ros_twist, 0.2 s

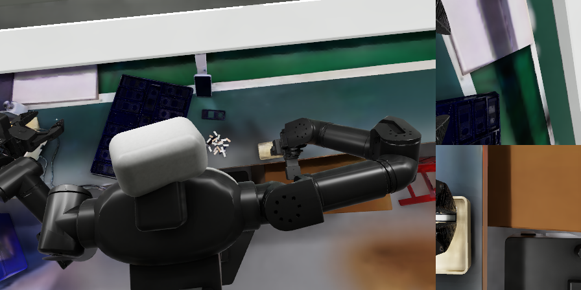R 188 -367 31, 0 0 -100, -1 100 0, 10. L 376 446 249, 74 -31 -60, -38 -92 1, 92. Camera 15 -100 1197, 20 -2 -98, -11 -99 0

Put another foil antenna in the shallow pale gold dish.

right_twist: {linear: {x: 0.003, y: 0.002, z: 0.005}, angular: {x: 0.00, y: 0.00, z: 0.03}}
right_gripper: {position: 0.025}
left_twist: {linear: {x: 0.000, y: 0.000, z: 0.000}, angular: {x: 0.00, y: 0.00, z: 0.00}}
left_gripper: {position: 0.092}
